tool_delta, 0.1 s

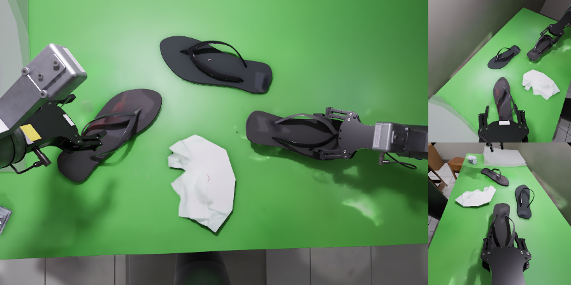R 265 616 35, -76 64 12, 12 -4 99, 59. L -167 538 54, 36 89 29, 62 0 -78, 70. Camera 689, 9 100 2, 100 -9 0

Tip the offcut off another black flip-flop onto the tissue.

R474511502499500507460 L500500500500500500500
